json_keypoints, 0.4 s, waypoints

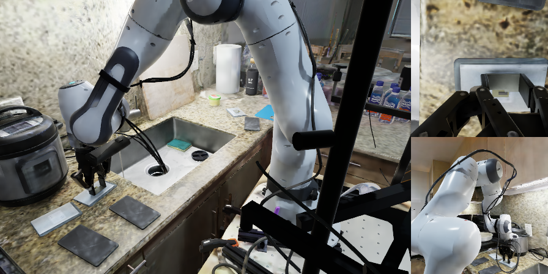R 546 198 25, -1 0 -100, -3 100 0, 41. Camera -89 639 577, 42 -78 -47, -88 -48 0
{"arm": {"points": [547.1, 197.6, 144.9, 547.3, 167.4, 24.8, 545.3, 228.3, 25.0]}}

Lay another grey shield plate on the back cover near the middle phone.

{"arm": {"points": [556.6, 197.0, 137.4, 557.2, 174.7, 17.2, 555.3, 220.8, 17.5]}}
